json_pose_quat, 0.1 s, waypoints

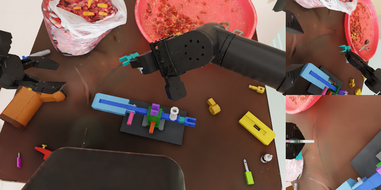R 542 18 140, 48 40 -78, -58 81 6, 5. L 440 250 178, 37 -64 -67, -87 -50 0, 68. Camera 73 -45 819, 45 4 -89, 9 -100 0
{"right": {"position": [0.542, 0.018, 0.140], "rotation": [0.306, -0.280, 0.901, 0.126], "gripper": 0.005}, "left": {"position": [0.440, 0.250, 0.178], "rotation": [0.202, 0.791, -0.458, 0.352], "gripper": 0.068}}

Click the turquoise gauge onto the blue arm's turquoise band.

{"right": {"position": [0.522, 0.015, 0.156], "rotation": [0.289, -0.249, 0.915, 0.131], "gripper": 0.000}, "left": {"rotation": [0.206, 0.789, -0.459, 0.352], "gripper": 0.069}}
